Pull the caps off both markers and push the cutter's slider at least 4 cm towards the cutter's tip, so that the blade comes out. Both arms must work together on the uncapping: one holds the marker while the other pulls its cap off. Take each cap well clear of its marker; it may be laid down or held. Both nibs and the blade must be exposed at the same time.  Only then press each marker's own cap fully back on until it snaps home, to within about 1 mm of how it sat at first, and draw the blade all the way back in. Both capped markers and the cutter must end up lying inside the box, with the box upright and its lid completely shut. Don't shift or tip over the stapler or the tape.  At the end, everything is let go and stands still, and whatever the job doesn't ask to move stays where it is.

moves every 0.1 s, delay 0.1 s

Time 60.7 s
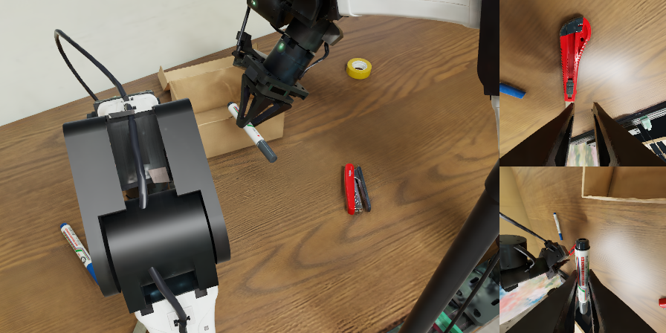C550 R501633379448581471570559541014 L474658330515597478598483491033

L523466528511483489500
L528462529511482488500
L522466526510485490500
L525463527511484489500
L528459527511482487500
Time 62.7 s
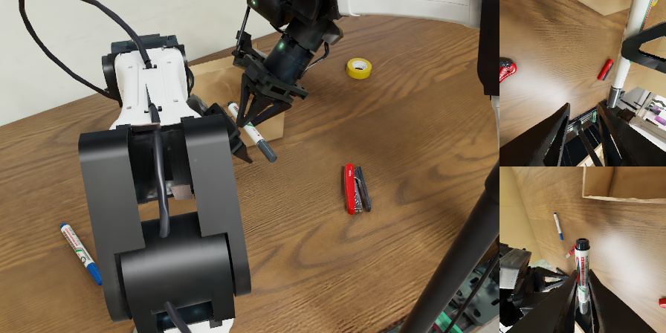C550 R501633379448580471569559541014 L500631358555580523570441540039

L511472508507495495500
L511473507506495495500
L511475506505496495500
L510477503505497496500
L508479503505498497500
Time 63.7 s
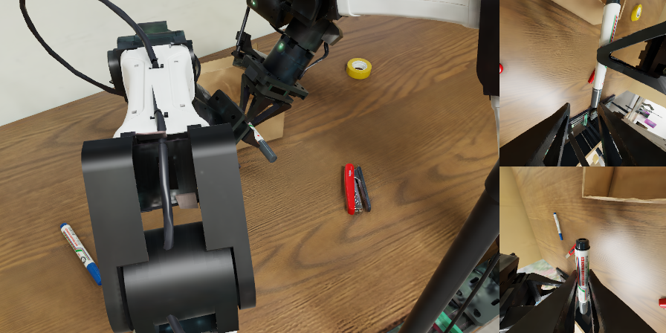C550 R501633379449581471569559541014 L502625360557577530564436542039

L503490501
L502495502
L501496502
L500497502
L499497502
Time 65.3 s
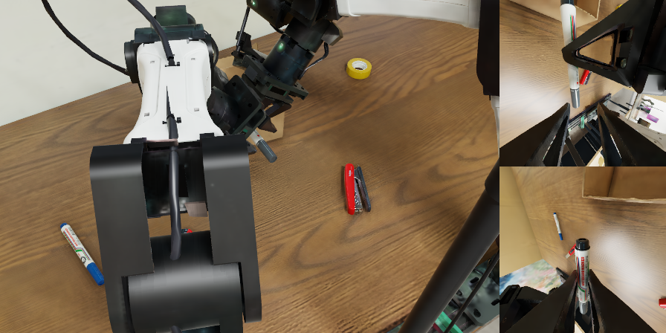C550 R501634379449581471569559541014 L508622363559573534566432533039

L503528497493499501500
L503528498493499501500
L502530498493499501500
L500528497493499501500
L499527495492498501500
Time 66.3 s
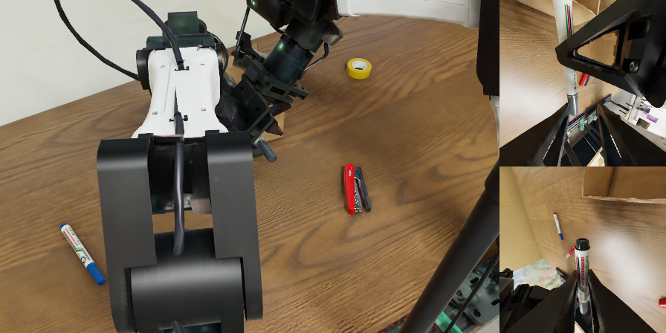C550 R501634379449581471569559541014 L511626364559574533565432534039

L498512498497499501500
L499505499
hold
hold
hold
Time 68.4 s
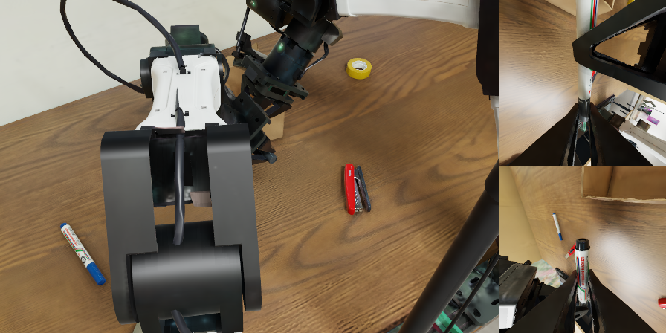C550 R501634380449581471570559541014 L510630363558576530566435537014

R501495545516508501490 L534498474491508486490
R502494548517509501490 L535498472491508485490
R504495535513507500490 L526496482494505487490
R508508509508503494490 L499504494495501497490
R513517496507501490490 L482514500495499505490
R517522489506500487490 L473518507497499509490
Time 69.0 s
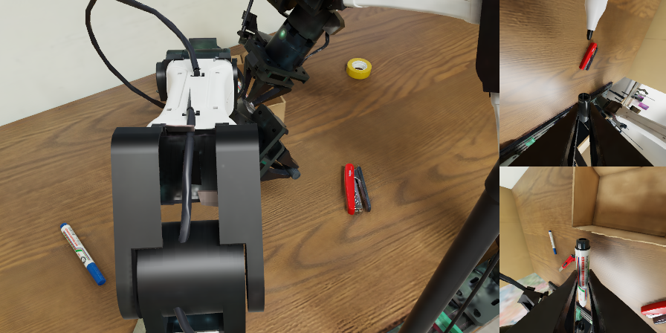C550 R502634392450586489575550543014 L518632355567573514563434542014

R520528482506499485490 L463518513499499514490
R520526480507498484490 L457518515500499516490
R520524481507499485490 L457519514500499517490
R520522484507499485490 L456520513499499518490
R521523484507500485490 L455520513499499518490
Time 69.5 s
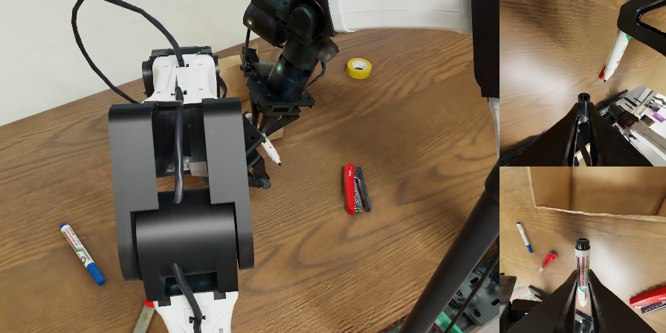C550 R507646385467594491582533547014 L507641359555583511572447545014

R520522485507500485490 L456519513499498518490
R520526486507501485490 L454521512498498518490
R519528488507501484490 L453521512497498519490
R518531489506501484490 L454520511497498518490
R516535492506501485490 L454521510497498519490
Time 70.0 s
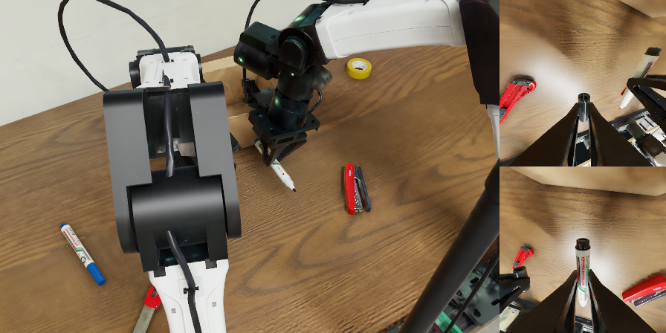C550 R513655379486599498584513552014 L492652363535594506581467548014

R516540492505502484490 L453522510497498519490
R515538494504502486490 L456520510497498518490
R512532496504502489490 L460520509498498517490
R511527498503502492490 L466518509499498515490
R509523498503502493490 L471516508500498513490
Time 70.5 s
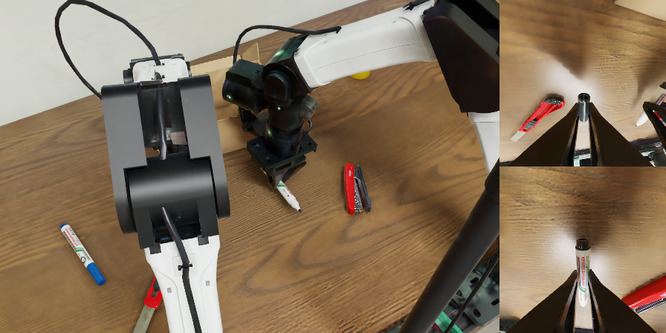C550 R515666377500600501585499553014 L481663365517599500585485550014

R509520497502501494490 L474513507500498511490
R508516497502501495490 L479507505501498508490
R508511497501501496490 L482506505501498507490
R508509497501501497490 L484506505502498506490
R507508497501501497490 L486508504501498505490
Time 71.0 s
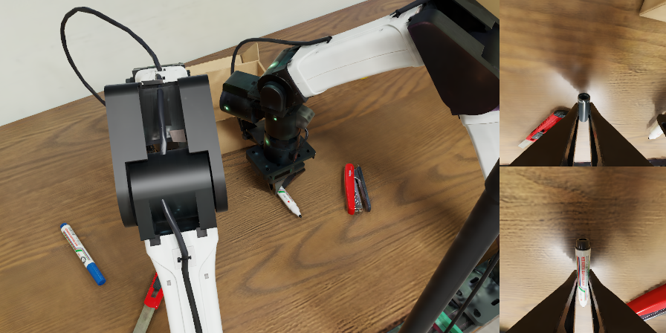C550 R516669377503600502585496553014 L477668367509600499586493550014

R507508497501501497490 L487509502500498505490
R507508497501501497490 L488510500500498504490
R506507497 L489510500500498504490
R504504498 L490509499500498504490
R502502499 L491508497499498503490
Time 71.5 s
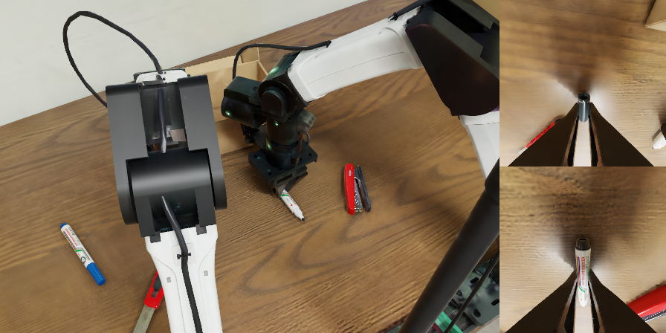C550 R517671376505600503585494552014 L475670368506600500587495550014

L492506496499498502490
L493506495498498502490
L493505495499498502490
L493505496499498502490
L494504496
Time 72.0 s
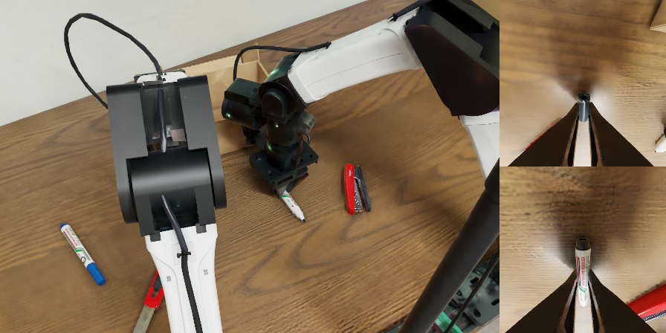C550 R518671376506600503585493552014 L474671368505600500587496550014

L495502497
L496502498
L498501499
hold
hold
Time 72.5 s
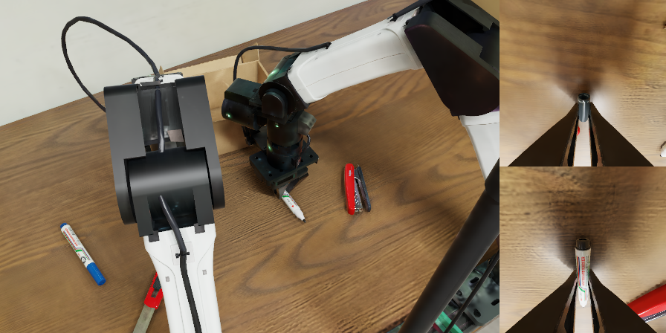C550 R518671376506600503585493552014 L473672367504600499586497551014

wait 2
R499499500500500500524 L500500500500499500523
R500500500500500500525 L500500500500499500523
R500500500500500500518 L500500500500500500517
R500500500
R500500500
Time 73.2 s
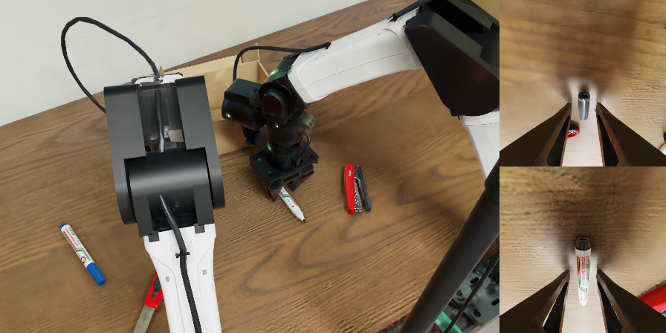C550 R518671376506600503585493552038 L473672367504600499586497551035

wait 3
R499480498498500504500 L491487495500499500500
R499459496496500507500 L482474491
R497447495493500513500 L471470487501497500500
R490437496493500520500 L465466490504497501500
R489443498493500520500 L468464495507499502500
R493449495492500519500 L467467494506500502500
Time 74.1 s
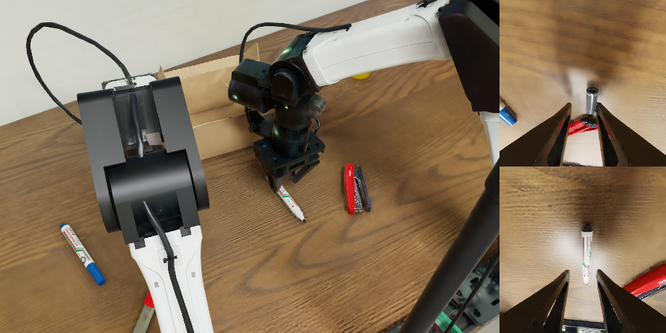C550 R518659374495600497586505551038 L462669361505600495582499558036

R494453492490499519500 L466470491505500502500
R495452491490499519500 L465473490505499502500
R497451490490499519500 L462471490506499502500
R498452489489499520500 L462469490506500502500
R498453489489499519500 L463469491506500503500
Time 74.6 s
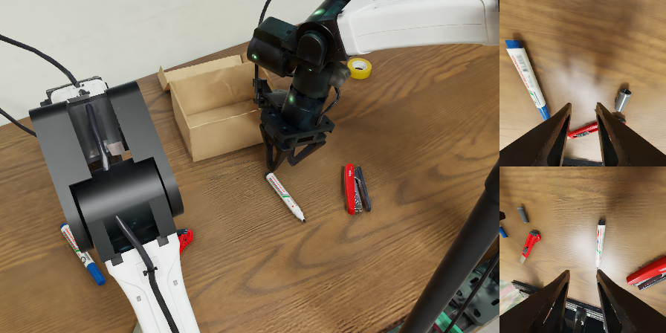C550 R516646372476596487583527549038 L448666353507600494578498562036

R500464491492499514500 L474471500507502503500
R499465490492498514500 L478473502507502504500
R499465491492498515500 L479474503506502504500
R500462492493499515500 L476474501506501504500
R500463492494499514500 L477475502506500504500
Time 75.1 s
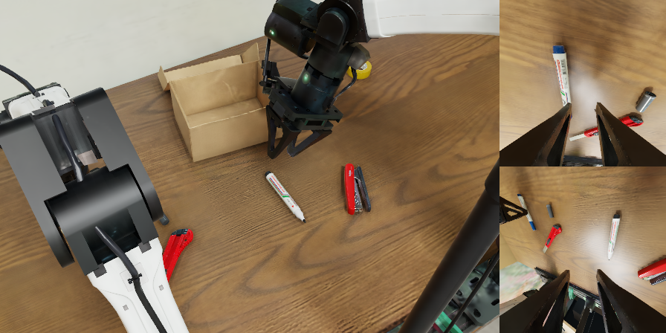C550 R515637369463590478578543545038 L438664349507600496577497564036

R501470493495499512500 L484478503505501503500
R501473495496499510500 L488480504505501503500
R502475495496499509500 L489482505505502503500
R502475495496499509500 L489483505505501503500
R501474496497499510500 L488484505505501503500
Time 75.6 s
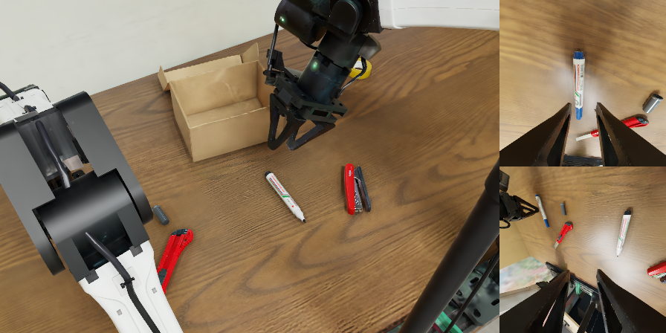C550 R515633367457586474575550543038 L434663347507600496576497565036

R501473497498499510500 L489484505504501503500
R501473496498499510500 L489485505504501503500
R502475497498499509500 L490485507504501503500
R502478498498499508500 L492486507504502503500
R502481499499499507500 L493486508504502503500
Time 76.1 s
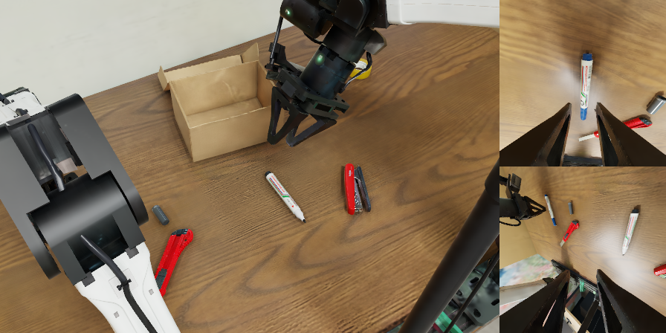C550 R515630367453583471573555541038 L432663346506600497575497566036

R502482499500499506500 L494486508504502502500
R502483499500499506500 L495486507504501502500
R502483499500500506500 L495486508504501502500
R501485499500500505500 L496489506503501502500
R501490499 L498491505503501501500
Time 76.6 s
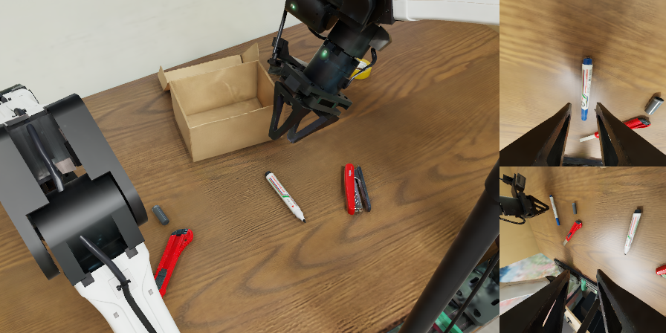C550 R515627367450582471570558541038 L431661347505600499576497565036

R500497499 L500493502
R500499501 L500494502
L500494501
L500495501
L500496501
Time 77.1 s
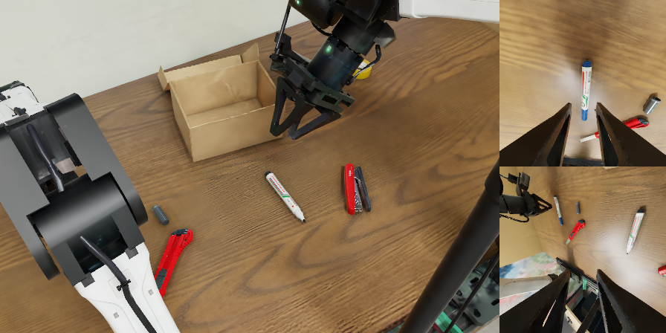C550 R515625366449580470569559541038 L430660347504600500576497565036

L500498500
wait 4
L501507501
L501514502500501500500
L502522501
L504527499
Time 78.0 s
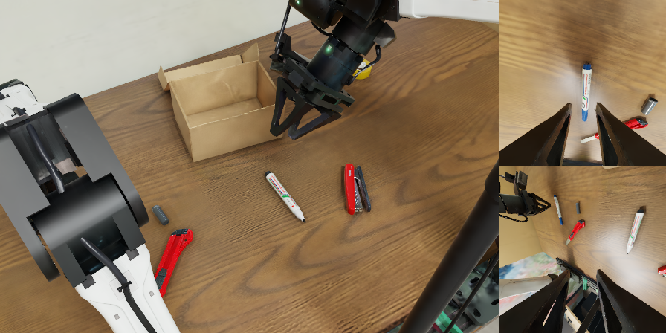C550 R515625366449580470569559541038 L429660349502600503576497565036

L508531495496501497500
L508530495495501497500
L509530494495501496500
L509532494495501496500
L510534493494501496500
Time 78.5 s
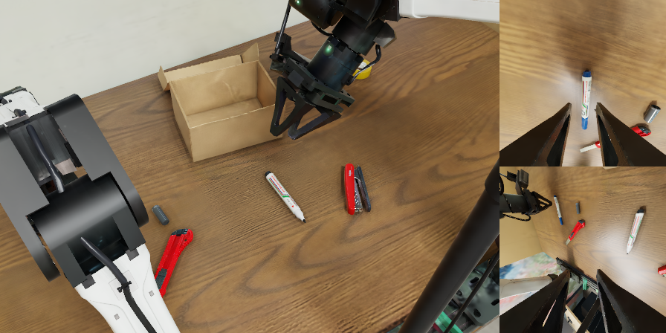C550 R515625366449580470569559541038 L428663350500600505576497564036

L510534492494501496500
L510534492494501495500
L510533492494501495500
L510531493494501496500
L510528492494501496500
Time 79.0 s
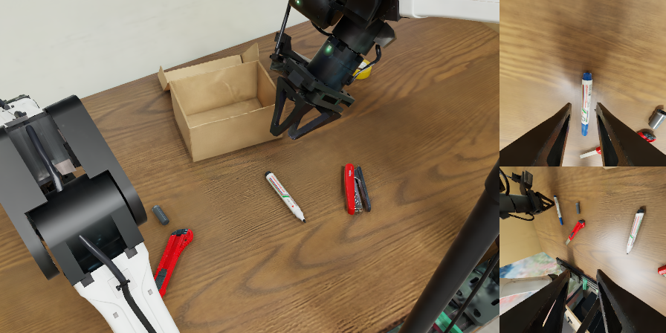C550 R515625366449580470569559541038 L428666350500600505576497564036

L510526492494501496500
L510526492494501496500
L510526492494501496500
L510526492494501496500
L508521493495501496500
L504511497497500498500
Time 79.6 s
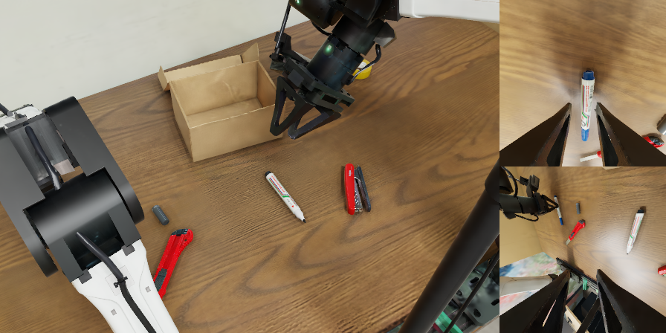C550 R515625366448580470569559541038 L430672347504600500576497565036

L502503500
hold
hold
L501500501500500500465
L501500501500500500464
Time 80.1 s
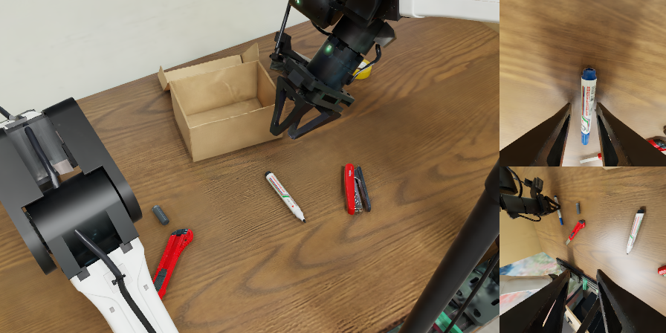C550 R515625366448580470569559541038 L430672347504600500576497564014

L501500501500500500487
L501500500500500500487
L500500500500500500487
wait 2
L511485505502501497490
L523469510504501495490
L533463517507502493490
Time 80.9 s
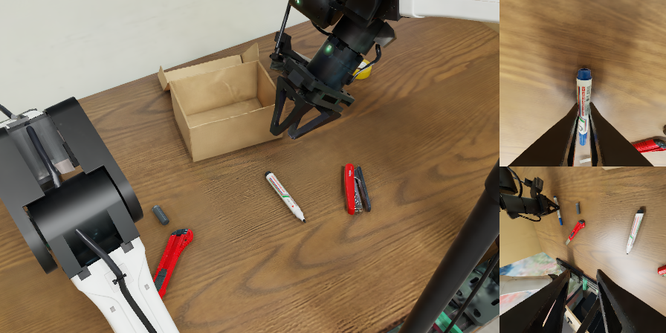C550 R515625366449581471569559541038 L433672346507600497577496564014

L535458526511502493490
L533456529513501493490
L521463522511499495490
L521464524512499495490
L526462524512499494490
